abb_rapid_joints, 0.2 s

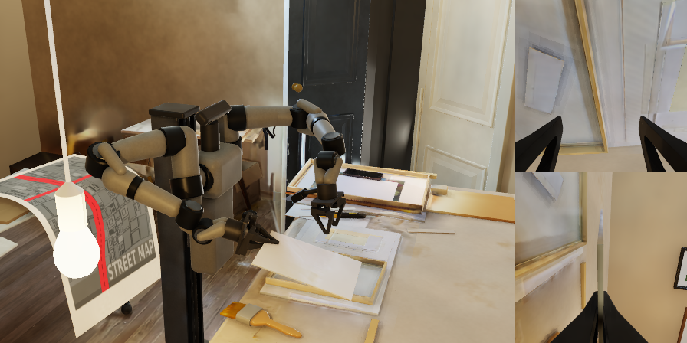R joints -107 115 -121 -131 -18 -2 10, 361 -290 131, 95 20 -24, 24 4 97, 3. L joints -91 22 -69 -91 -10 -35 -78, 454 -79 103, 15 -4 -99, 10 99 -2, 62. Torso joints 476. Base. Camera 851 -1584 834, -36 87 -34, 92 38 0
T_ROB_R: MoveAbsJ [-107.0,115.1,-120.8,-130.6,-17.8,-1.8,9.7], vmax, fine, tool0;
T_ROB_R: g_MoveTo 2.8;
T_ROB_L: MoveAbsJ [-90.7,22.4,-68.8,-91.4,-10.5,-34.6,-78.5], vmax, fine, tool0;
T_ROB_L: g_MoveTo 62.4;
Set_torso [476.3];
Set_base [0.0,0.0,0.0];

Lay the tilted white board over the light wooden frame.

T_ROB_R: MoveAbsJ [-107.0,110.9,-121.7,-132.7,-17.8,1.8,11.7], vmax, fine, tool0;
T_ROB_R: g_MoveTo 0.0;
T_ROB_L: MoveAbsJ [-92.5,28.9,-71.1,-96.5,-7.1,-27.6,-78.2], vmax, fine, tool0;
T_ROB_L: g_MoveTo 66.0;
